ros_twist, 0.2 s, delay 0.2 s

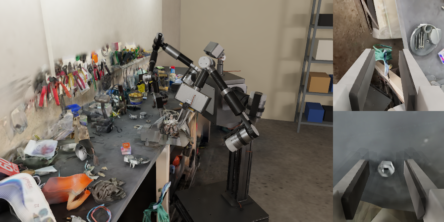R 284 -345 20, -15 3 -99, -18 -98 -1, 29. L 444 428 286, 43 -7 -90, 60 -72 34, 18. Camera 948 1616 805, -32 -88 -34, -94 34 0

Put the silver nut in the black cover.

right_twist: {linear: {x: 0.000, y: 0.001, z: -0.012}, angular: {x: 0.00, y: 0.00, z: 0.00}}
right_gripper: {position: 0.028}
left_twist: {linear: {x: 0.000, y: 0.000, z: 0.000}, angular: {x: 0.00, y: 0.00, z: 0.00}}
left_gripper: {position: 0.017}
